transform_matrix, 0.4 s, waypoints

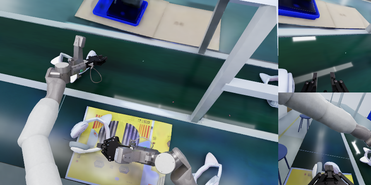R 230 207 260, 3 97 -23, 97 3 22, 0. L 699 362 104, 75 -43 -50, -31 -90 32, 29. Camera 105 25 1091, 41 10 -91, 23 -97 0
right matrix: -0.223 0.974 0.028 0.230 0.234 0.025 0.972 0.207 0.946 0.224 -0.233 0.260; gripper: 0.000
left matrix: 0.582 -0.308 0.752 0.699 0.084 -0.898 -0.433 0.362 0.809 0.316 -0.497 0.104; gripper: 0.029

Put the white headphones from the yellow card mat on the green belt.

left matrix: 0.617 -0.477 0.625 0.644 -0.040 -0.813 -0.581 0.370 0.786 0.334 -0.521 0.084
